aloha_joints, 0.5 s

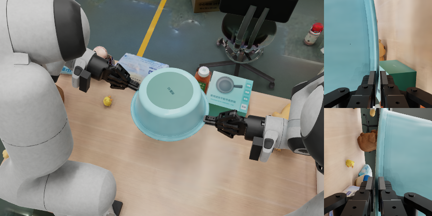R joints 28 4 -34 -159 84 95 64, 328 -46 200, 3 99 -15, 4 15 99, 5. L joints 6 17 21 -135 -57 85 -158, 394 218 194, -9 -96 -28, 2 28 -96, 5. Camera -109 -14 968, 49 13 -86, 26 -97 0
[0.101, 0.293, 0.373, -2.349, -1.002, 1.491, -2.754, 0.06, 0.487, 0.078, -0.595, -2.773, 1.467, 1.655, 1.125, 0.06]

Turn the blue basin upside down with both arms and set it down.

[-0.033, 0.287, 0.387, -2.481, -1.000, 1.779, -2.672, 0.00, 0.517, 0.122, -0.543, -2.817, 1.568, 1.934, 1.048, 0.00]
